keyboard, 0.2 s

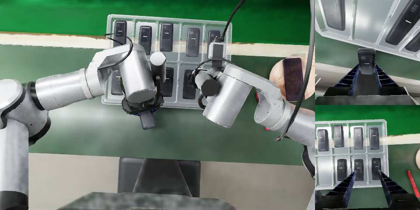R 160 751 136, 3 93 38, 100 0 -8, 67. L -39 780 19, 3 97 -25, 97 3 24, 47. Camera 854, 0 100 5, 100 0 0

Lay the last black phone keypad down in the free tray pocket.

L> a2 w18 i1 e3 x16
